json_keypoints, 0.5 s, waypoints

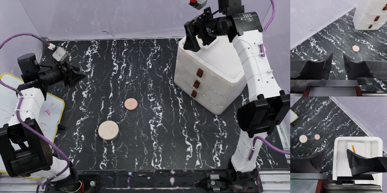R 442 -156 309, 53 58 -62, 71 -70 -4, 78. L 389 279 201, 64 -71 -27, -74 -67 2, 40. Camera -180 0 950, 51 2 -86, 0 -100 -3
{"right": {"points": [377.7, -225.5, 383.7, 406.6, -122.2, 310.9, 476.4, -190.7, 307.3]}, "left": {"points": [311.4, 364.5, 234.0, 366.6, 258.7, 201.7, 410.7, 298.9, 200.5]}}

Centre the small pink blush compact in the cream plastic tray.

{"right": {"points": [329.7, -157.4, 387.2, 362.7, -54.5, 315.7, 432.0, -123.7, 315.0]}, "left": {"points": [311.3, 364.4, 234.0, 366.4, 258.5, 201.7, 410.6, 298.6, 200.6]}}
